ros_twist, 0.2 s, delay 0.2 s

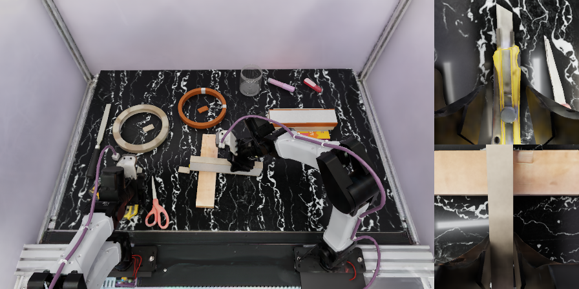R 292 -25 51, 2 72 -70, 100 -4 -1, 22. L 213 302 20, 69 -1 -73, -3 -100 -1, 53. Camera -174 7 949, 52 2 -85, 1 -100 -2

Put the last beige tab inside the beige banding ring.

right_twist: {linear: {x: 0.000, y: 0.000, z: 0.000}, angular: {x: 0.00, y: 0.00, z: 0.00}}
right_gripper: {position: 0.000}
left_twist: {linear: {x: 0.001, y: -0.003, z: 0.000}, angular: {x: 0.00, y: 0.00, z: 0.00}}
left_gripper: {position: 0.056}
